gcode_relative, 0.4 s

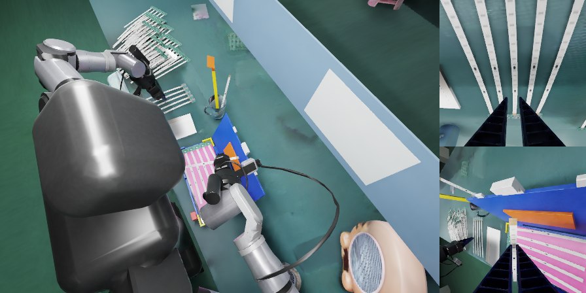R 296 58 209, 40 61 -69, 2 -75 -66, 9. L 214 573 46, 26 0 -97, -1 100 0, 19. Camera 142 -192 969, 19 37 -91, 89 -46 0

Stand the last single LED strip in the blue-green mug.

T1 G91 G1 X17.8 Y42.8 Z23.5 A-1.8 B-8.6 C6.2 S0.0
T2 G91 G1 X-0.1 Y0.3 Z-0.3 A-0.1 B-0.1 C0.0 S19.6
